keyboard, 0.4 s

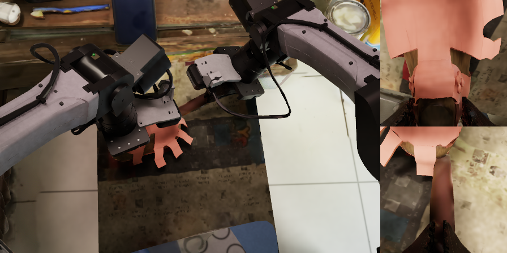R 22 803 324, -58 78 -24, -42 -3 91, 9. L -129 771 234, -1 100 -2, 40 -2 -92, 39. Camera 860, -2 95 31, 100 2 0

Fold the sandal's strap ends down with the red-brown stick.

R> d20 r4 w18 e4 x9 L> a6 w4 q2 x39
